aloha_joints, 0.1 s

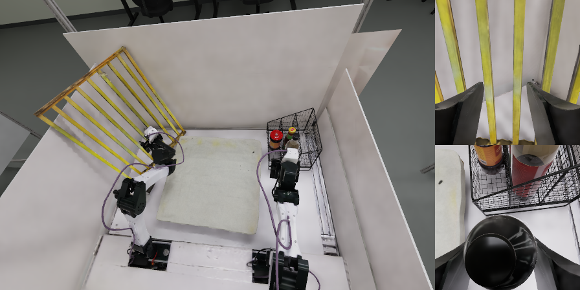R joints -7 74 53 -7 -1 0, 387 -344 193, 85 -9 -52, -11 -99 0, 65. L joints -14 120 79 80 -71 37, 502 352 277, 48 86 20, 87 -49 2, 53. Camera -12 -196 1064, 51 17 -84, 9 -99 -14
[-0.243, 2.090, 1.383, 1.404, -1.236, 0.644, 0.58, -0.125, 1.289, 0.919, -0.126, -0.021, 0.002, 0.71]

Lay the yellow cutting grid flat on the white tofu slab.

[-0.253, 2.158, 1.454, 1.440, -1.217, 0.709, 0.57, -0.125, 1.289, 0.919, -0.126, -0.021, 0.002, 0.26]
